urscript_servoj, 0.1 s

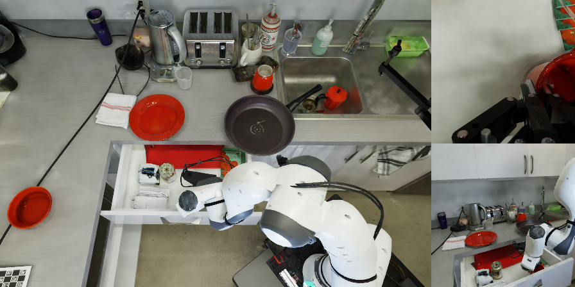R joints 22 35 0 -122 -51 153 -64, 518 175 66, 18 -30 -94, -74 -67 7, 9. Camera 205 344 1286, 37 -27 -89, -59 -81 0
servoj([0.3849, 0.6196, -0.0079, -2.1343, -0.8873, 2.6745, -1.1174])
rq_move(229)

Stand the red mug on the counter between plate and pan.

servoj([0.3716, 0.5697, 0.0104, -2.1573, -0.8603, 2.6484, -1.1504])
rq_move(255)
